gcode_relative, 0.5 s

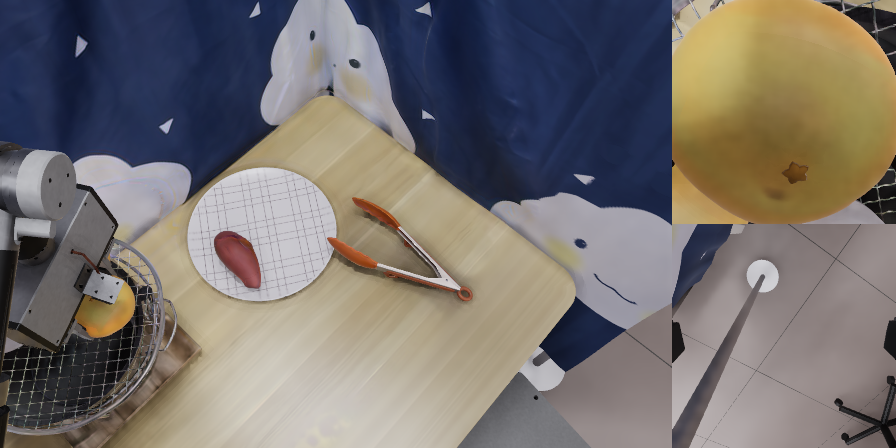R 380 -429 256, -6 -2 -100, 65 -76 -2, 82. L 586 319 222, 0 1 -100, -62 79 0, 66. Camera 235 231 868, 36 -28 -89, -62 -79 0

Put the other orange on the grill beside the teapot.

T2 G91 G1 X0.0 Y-3.8 Z-12.7 A-0.1 B-0.1 C-0.2 S81.7
